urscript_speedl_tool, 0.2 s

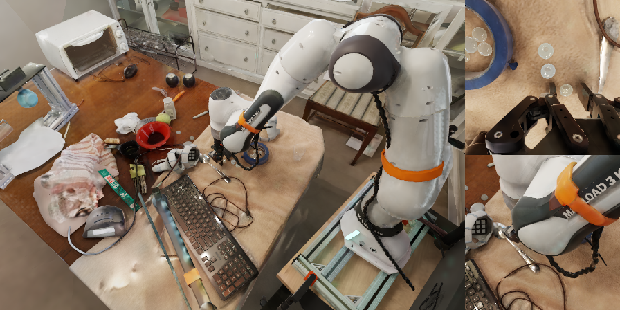R -32 864 631, 1 100 -1, -75 0 -66, 33. Camera 888, 0 80 61, 100 0 0

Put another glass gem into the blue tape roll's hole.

speedl(in_tool([-0.001, 0.002, 0.000, 0.00, 0.00, 0.00]), a=5)
rq_move(155)
